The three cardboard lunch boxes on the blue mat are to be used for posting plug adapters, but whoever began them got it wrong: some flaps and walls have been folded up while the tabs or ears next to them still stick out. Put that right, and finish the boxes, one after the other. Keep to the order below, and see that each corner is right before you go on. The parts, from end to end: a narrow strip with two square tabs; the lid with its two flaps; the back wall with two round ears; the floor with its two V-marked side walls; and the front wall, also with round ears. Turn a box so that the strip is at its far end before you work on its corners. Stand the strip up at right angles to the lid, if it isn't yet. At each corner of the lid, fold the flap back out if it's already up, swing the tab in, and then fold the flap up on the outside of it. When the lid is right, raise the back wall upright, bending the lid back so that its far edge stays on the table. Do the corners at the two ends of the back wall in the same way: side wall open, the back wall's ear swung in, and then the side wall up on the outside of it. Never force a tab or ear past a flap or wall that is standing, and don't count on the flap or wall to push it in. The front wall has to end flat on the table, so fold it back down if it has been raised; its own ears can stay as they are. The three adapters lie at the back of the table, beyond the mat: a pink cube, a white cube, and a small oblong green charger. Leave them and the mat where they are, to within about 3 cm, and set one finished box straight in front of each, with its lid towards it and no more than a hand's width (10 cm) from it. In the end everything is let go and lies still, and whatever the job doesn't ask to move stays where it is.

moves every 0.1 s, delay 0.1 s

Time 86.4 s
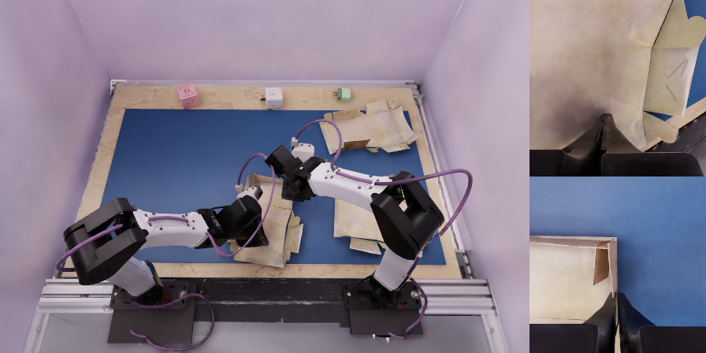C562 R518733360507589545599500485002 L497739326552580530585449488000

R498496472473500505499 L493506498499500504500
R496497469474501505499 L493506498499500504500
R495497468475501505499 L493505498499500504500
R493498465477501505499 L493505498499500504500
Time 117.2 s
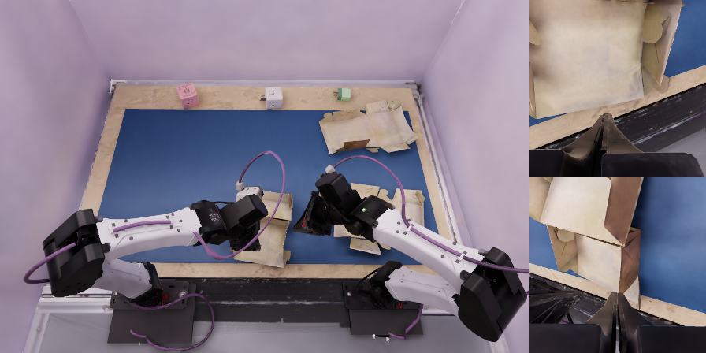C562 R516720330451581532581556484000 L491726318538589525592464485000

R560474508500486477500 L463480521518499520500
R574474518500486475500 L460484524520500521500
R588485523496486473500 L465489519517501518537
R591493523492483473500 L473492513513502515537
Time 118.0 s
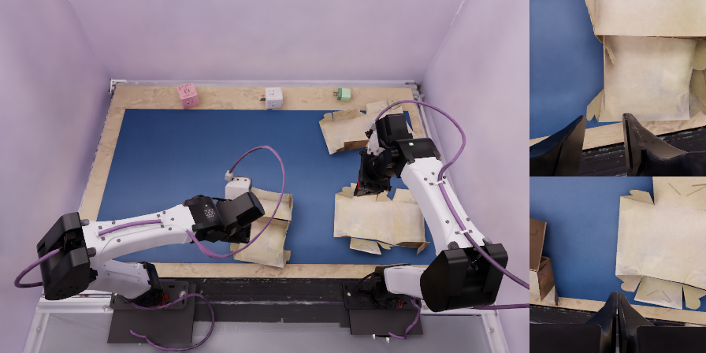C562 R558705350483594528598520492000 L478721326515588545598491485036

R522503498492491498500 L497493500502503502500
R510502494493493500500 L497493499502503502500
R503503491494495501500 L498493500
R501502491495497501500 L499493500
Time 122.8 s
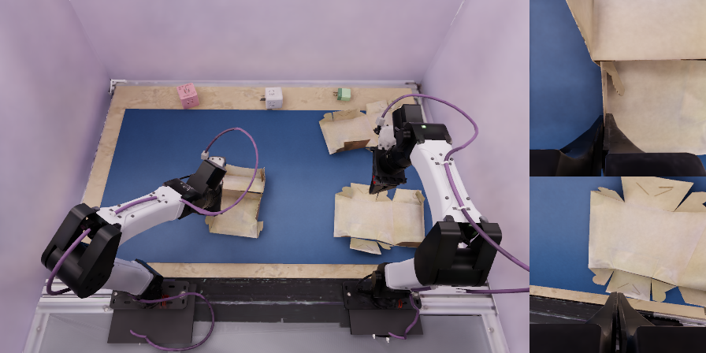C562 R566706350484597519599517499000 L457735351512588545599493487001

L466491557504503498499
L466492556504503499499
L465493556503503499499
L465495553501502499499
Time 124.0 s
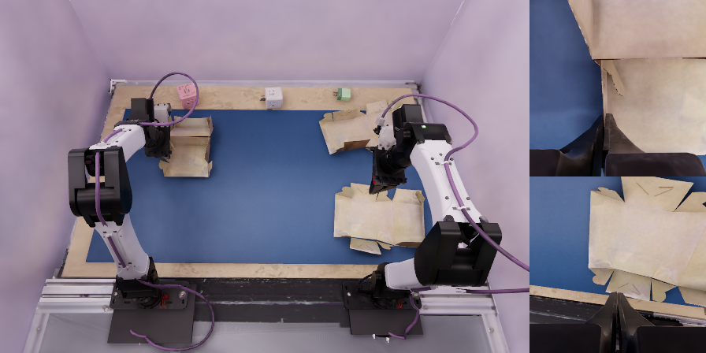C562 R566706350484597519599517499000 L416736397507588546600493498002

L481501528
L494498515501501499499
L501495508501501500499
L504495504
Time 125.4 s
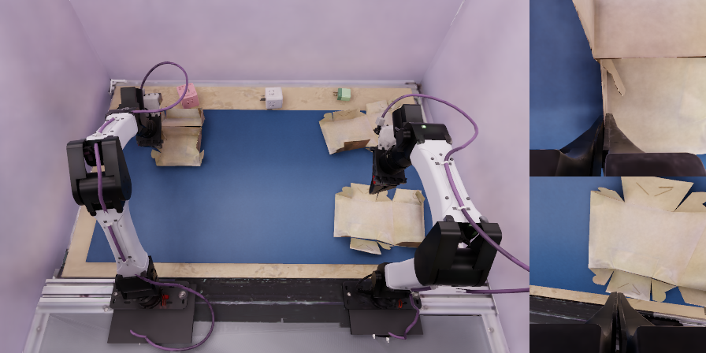C562 R566706350484597519599517499000 L410735406507588547600493499002

L501499502
hold
hold
hold
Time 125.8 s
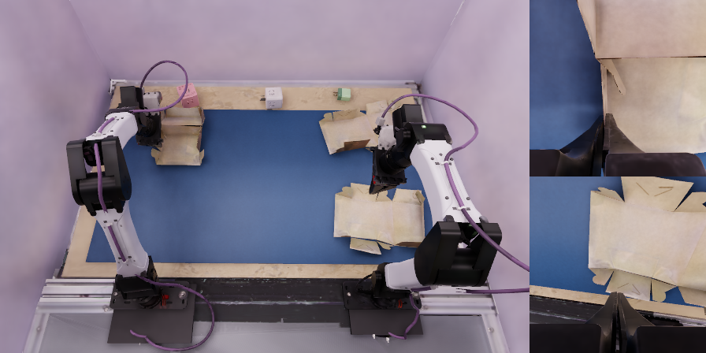C562 R566706350484597519599517499000 L410734406507588548600493499002

hold
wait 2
L500501499500499499536
L500501500500499499536
L500501500500499500529
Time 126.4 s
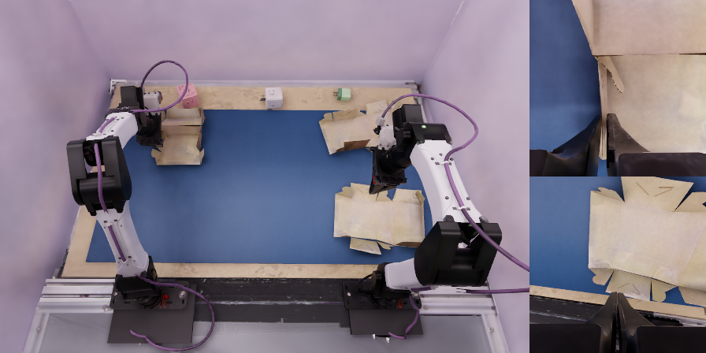C562 R566706350484597519599517499000 L410734406507588548600493499021

hold
hold
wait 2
R500500516499514502537 L500494493498500499500
R500500533499529504537 L500487486496500499500
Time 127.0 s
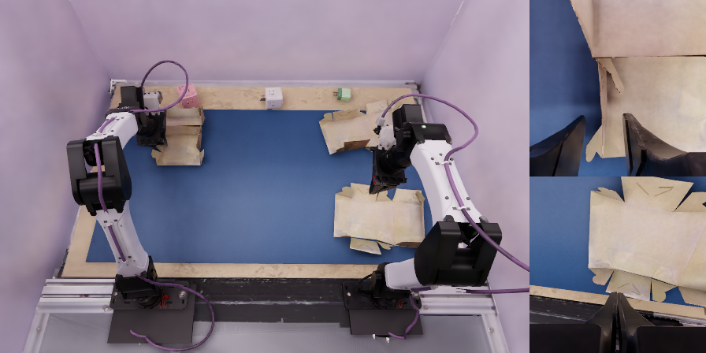C562 R566706350484597519599517498003 L410734406507588548600493499036

R502502555498543507530 L500473483496500499500
R505508569497552509500 L499457484
R507512576497556511500 L499446484
R508513579499558511500 L500441483501500499500
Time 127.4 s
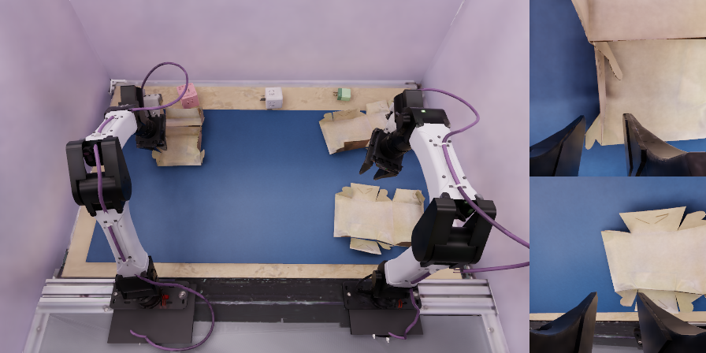C562 R566706365485596523591522464037 L410732402508590542600492499036

R507516579500559512500 L506442471498501498500
R508518579501559513500 L510447461494501496500
R508525570501554513500 L519454439489501495500
R509531561500549512500 L527457421487501493500
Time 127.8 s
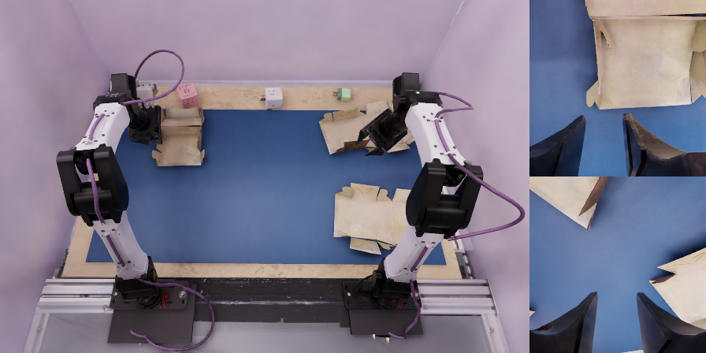C562 R568709386489595528562529427037 L411720399507590542600492499036

R507531541499537509500 L532464408485501493463
R506529527498528507500 L537475398483501492463
R505519516499518504500 L536486403483502493478
R505513508499511502500 L533495409483501493500
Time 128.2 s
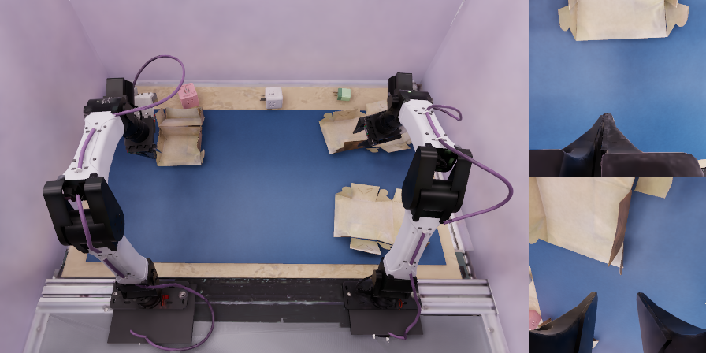C562 R569718400491595531525532409037 L419707375511594532599488499000

R505512503499507500500 L525498429486501495500
R505512500498504500500 L519500444489501495500
R504513499497503499500 L512500464493500496500
R504513497497502499500 L507502475494500497500
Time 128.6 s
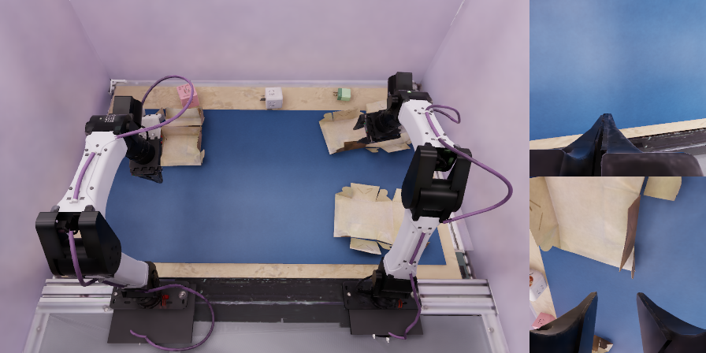C562 R569718402492594533519534408037 L426705357515596523599485499000

R504513497497502499500 L505501483495500497500
R503512496497501500500 L505501486496500497500
R502509496 L505501486497500497500
R501505497 L504501487497500497500
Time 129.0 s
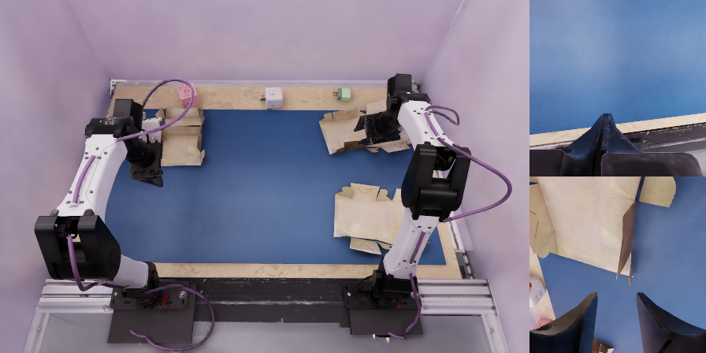C562 R570720402493594532518533407037 L426705354515597521599485499000

R499502498 L504500488497500498500
L503499492
L501499496
L501500498
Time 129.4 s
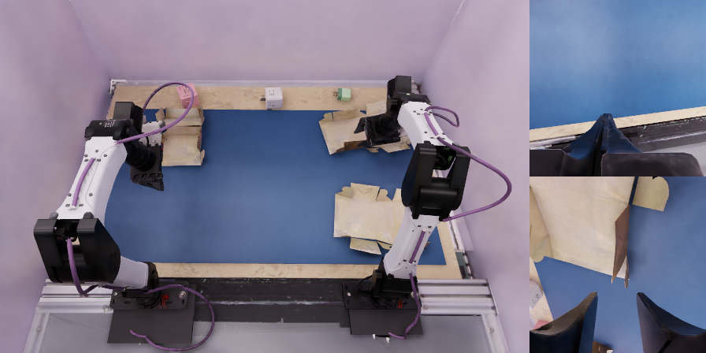C562 R570721401493595531518531407037 L427705352517597519598483500000

R499498500
R499498500
R499498500
R499498500
R499498500
R499498500
R499498500
R499498500
hold
R499498500
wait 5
R503504505502500500500
R506509509504500499500
R506521510503500499500
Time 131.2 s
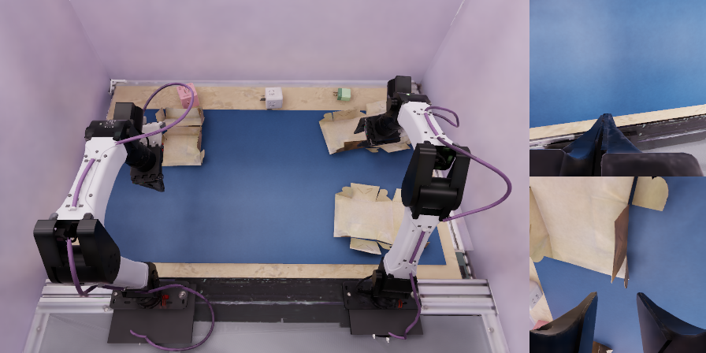C562 R570721402493595531518532407037 L427705351517597518598482500000

R507533508
R506541505500500500500
R506544504498500500500
R505537503
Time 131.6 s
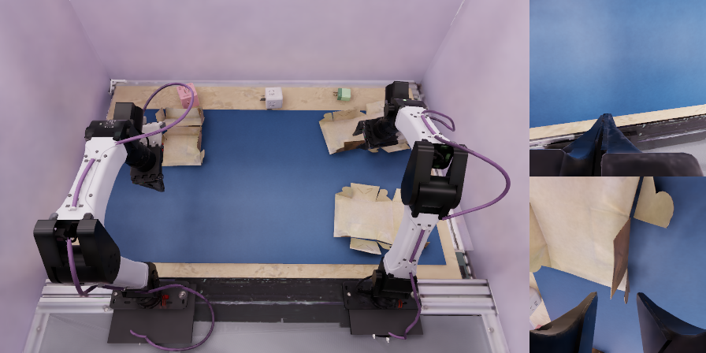C562 R570728403493594532517533407037 L427705351517597518598482500000

R504529504499500500500
R504519503
R504513502
R504511501
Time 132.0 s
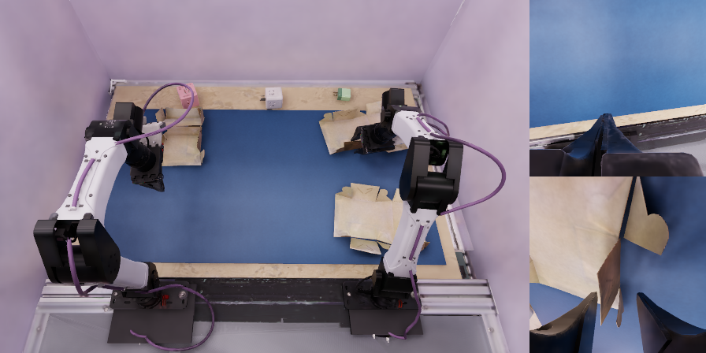C562 R571734403493595531517532407037 L427705351517597518598482500000

R503511500
R503511499
R503511498
R503510498
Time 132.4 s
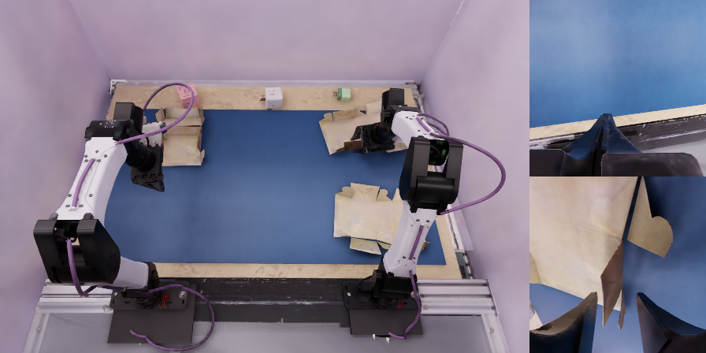C562 R571735404493595532517533407037 L427705351517597518598482500000

R503507498
R501503500
hold
hold
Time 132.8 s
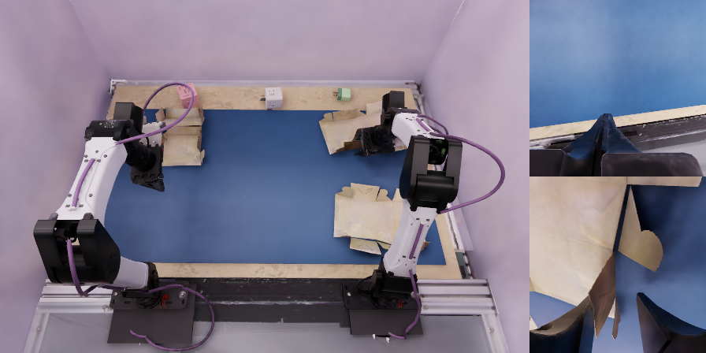C562 R572737403493595531517531407037 L427705351517597518598482500000

R499499500500500500463
R499499500500500500463
R499499499500500500477
hold
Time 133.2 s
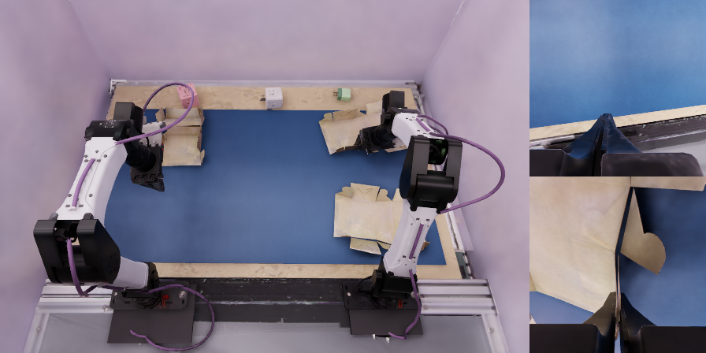C562 R572737404493595531517532407002 L427705351517597518598482500000

hold
hold
R486494491502493500499
R473489483504487501499
R461489465503478500499
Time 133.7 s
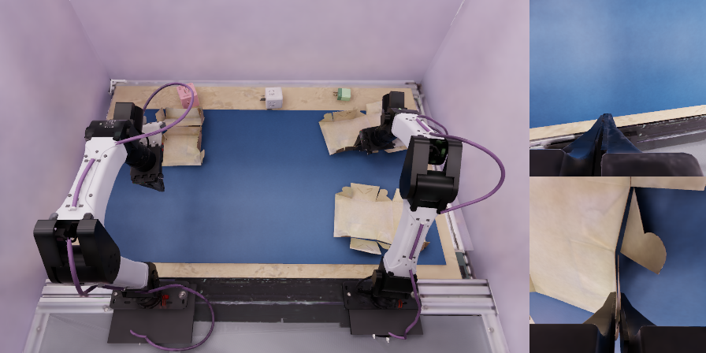C562 R572737403493595532518533407002 L427705351517597518598482500000

R450490451501470500499
R447492443500463500499
R451493440500460501499
R460493442499458501499
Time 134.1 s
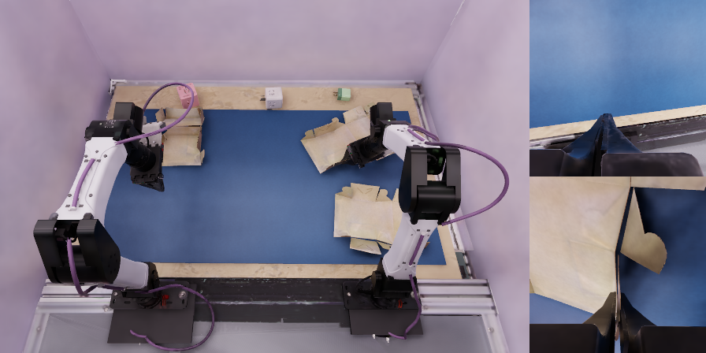C562 R559737389486595528542532415002 L427705351517597518598483500000

R465493444499457501499
R469492449499457502499
R471493452499456502499
R471492458500456502499
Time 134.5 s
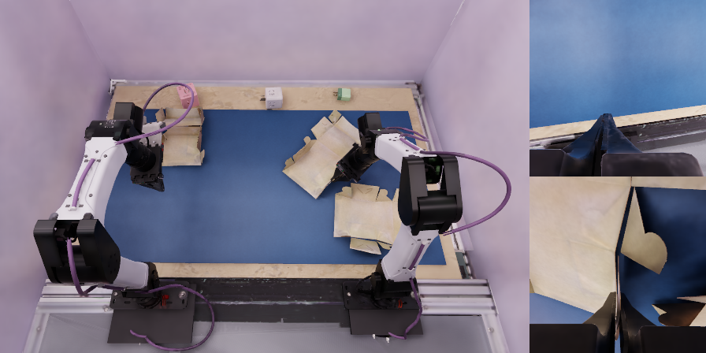C562 R550737374476595519571531437002 L427705351517597518598483500000

R470491464501457502499
R466490467501459503499
R463489468501461503499
R459490460501464503499
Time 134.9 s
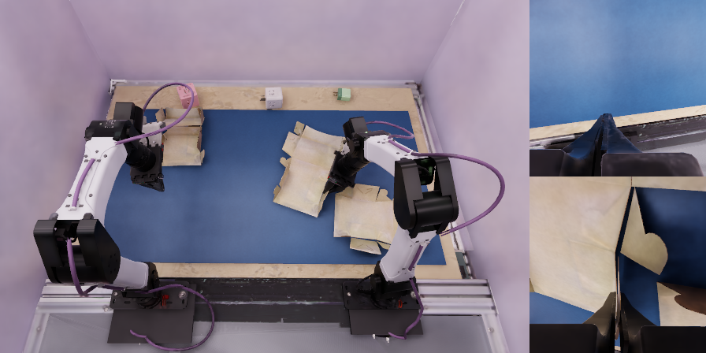C562 R541737364470595507590531469002 L427705351517597518598483500000

R457491453501467502499
R454492453502481502499
R454492454503495501499
R458492458503501502499
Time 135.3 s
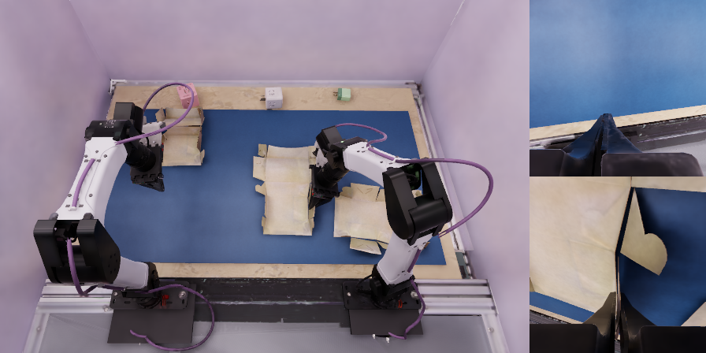C562 R528737350469595498595531498002 L427705351517597518598483500000

R462492463504503502499
R471493473504503502499
R478495479503503501499
R486495493502503501499
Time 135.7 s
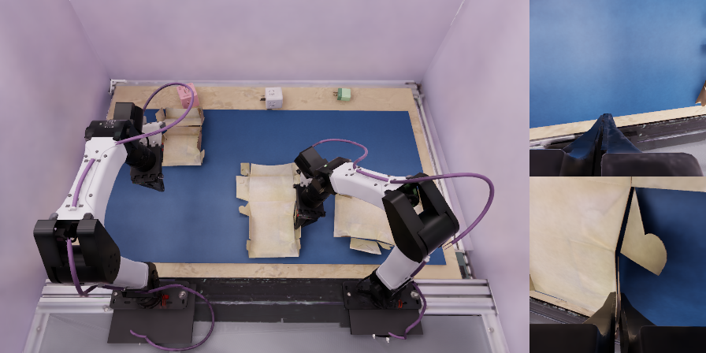C562 R519737337469595497595531501002 L427705351517597518598483500000

R492495501501503501499
R495494505501503502499
R496494505502502501499
R496494505502502501499
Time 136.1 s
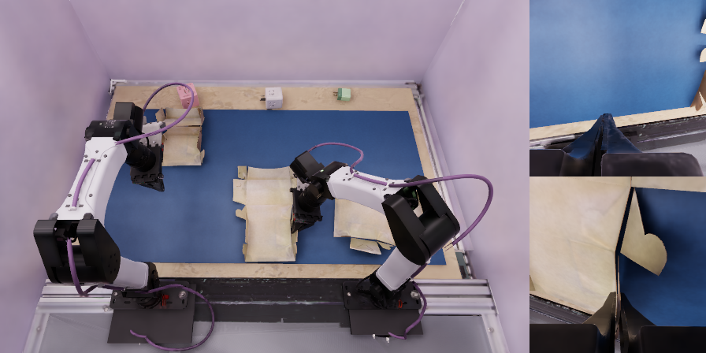C562 R516737334469595496595531501002 L427705351517597518598483500000

R496494505
R496494506502502501499
R496494505502502501499
R496494505
R497494505
R497494505
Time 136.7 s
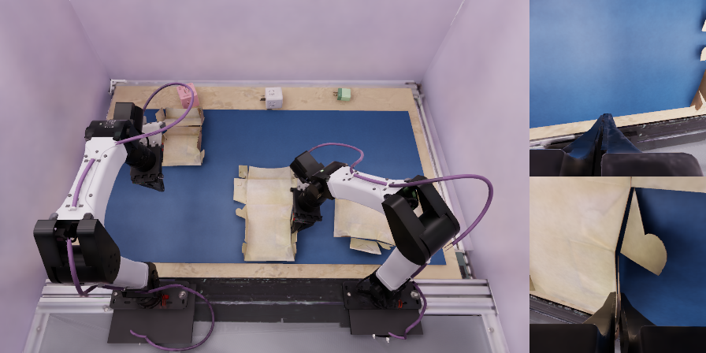C562 R516737334469595496595531499002 L427705351517597518598483500000

R497495504
R498496503
R499498501
hold
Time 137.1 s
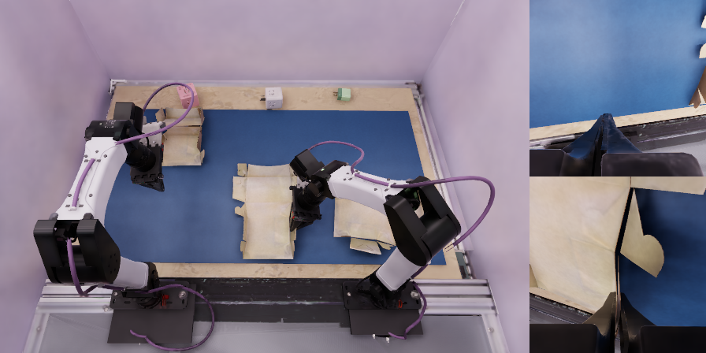C562 R515736335468595498595532499002 L427705351517597518598483500000

hold
hold
R500500500500500500536
R500500500500500500536
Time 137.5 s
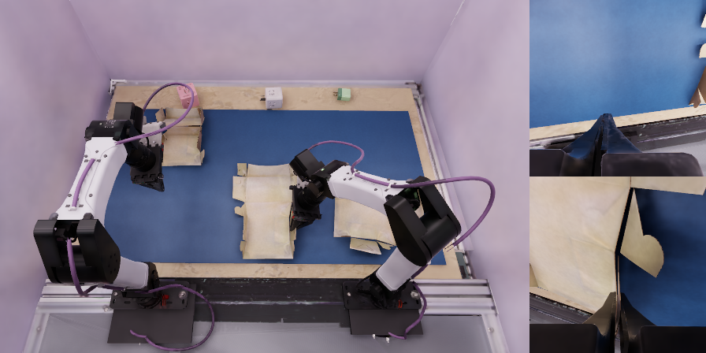C562 R515736335468595498595532499005 L427705351517597518598483500000

R500500500500500500529
hold
hold
hold
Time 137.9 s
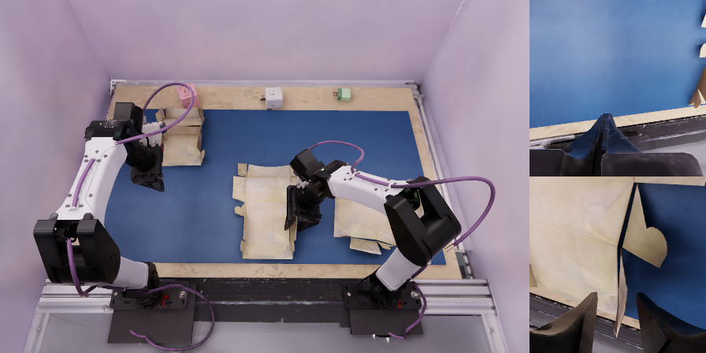C562 R515736335468595498595532499036 L427705351517597518598483500000

hold
R505492495498499498500 L518498509502497496500
R511484490495499497500 L537496518504494492500
R512470491496499497500 L562497525505496488500
R513461492497499498500 L578498530505497485500
R511460497499499499500 L588501533504499482500
